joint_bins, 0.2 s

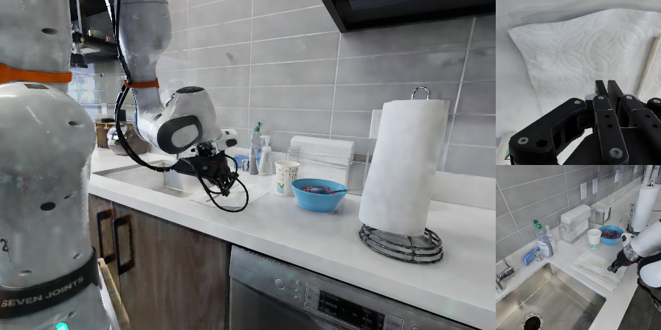R joints 8 0 23 -160 29 190 -19, 443 196 204, 43 16 -89, -35 94 0, 9. Camera 19 -429 460, 62 75 -21, 78 -63 3

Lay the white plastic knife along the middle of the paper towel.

130 128 126 128 131 128 126 69
